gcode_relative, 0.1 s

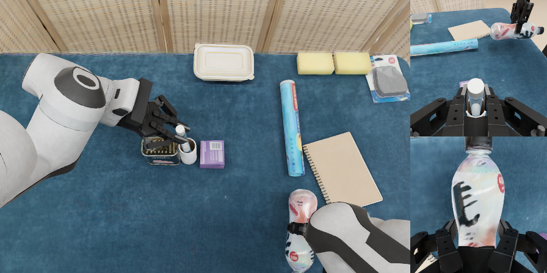R 347 -214 92, 12 34 -93, 1 94 34, 58. L 513 111 185, 0 -79 -62, -100 2 -2, 21. Camera 253 21 862, 36 4 -93, 15 -99 1

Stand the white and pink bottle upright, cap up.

T1 G91 G1 X0.5 Y1.0 Z0.1 A0.1 B0.1 C0.0 S18.0
T2 G91 G1 X0.0 Y0.0 Z0.0 A0.0 B0.0 C0.0 S6.0
